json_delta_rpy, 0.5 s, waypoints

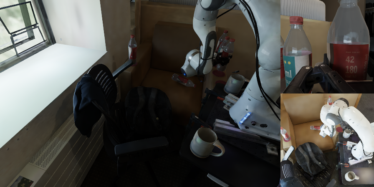R 205 -493 81, -54 -82 21, -84 55 0, 62. Camera 119 683 588, 43 -63 -65, -82 -57 1

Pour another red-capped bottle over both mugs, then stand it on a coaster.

{"arm": {"position": {"x": 4.0, "y": 0.0, "z": 0.7}, "rotation": {"roll": -0.2, "pitch": 1.1, "yaw": 0.8}, "grip": 0.24}}
